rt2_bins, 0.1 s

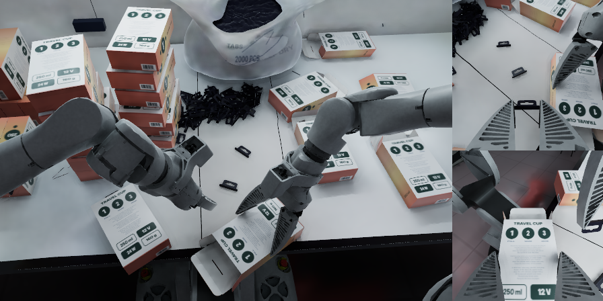R 340 -108 58, -29 47 -84, 86 52 0, 117. L 415 11 101, 25 -33 -91, -78 -62 1, 49. Camera 16 -10 804, 61 -5 -79, -8 -100 0

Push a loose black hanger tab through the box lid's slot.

0 128 128 128 128 128 128 13 117 127 126 132 134 125 162
